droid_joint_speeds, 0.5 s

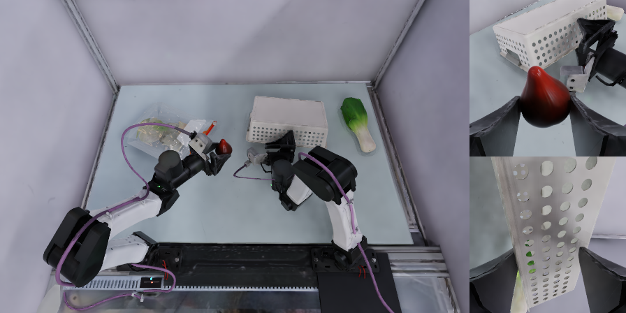R joints 40 122 33 85 42 -89, 398 -154 100, 100 -3 -3, 3 2 100, 62. L joints -30 69 24 41 17 1, 298 73 192, 68 -73 -5, -73 -68 0, 49. Camera -171 9 958, 50 3 -86, 1 -100 -3

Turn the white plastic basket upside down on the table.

[0.04, -0.40, -0.01, -0.92, -0.04, 0.38, 0.14, 0.00, 0.00, 0.00, 0.00, 0.00, 0.00, 0.50]
